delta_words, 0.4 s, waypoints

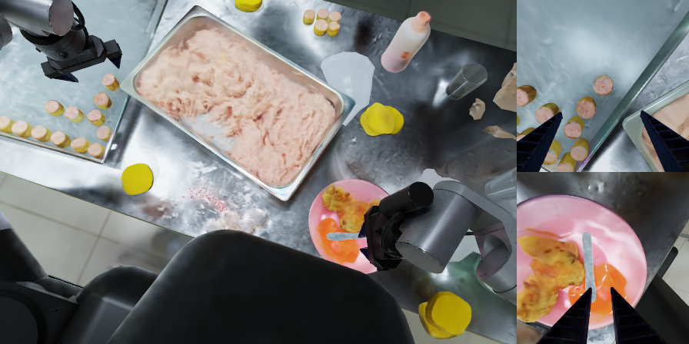R 233 734 51, 0 100 -1, 3 -1 -100, 27. L -402 697 465, -10 97 24, 92 0 38, 103. Camera 807, 0 96 28, 100 0 0

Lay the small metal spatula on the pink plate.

R left 5 up 51 near 15 tipaway 1 open 74 L right 0 tipaway 0 open 1
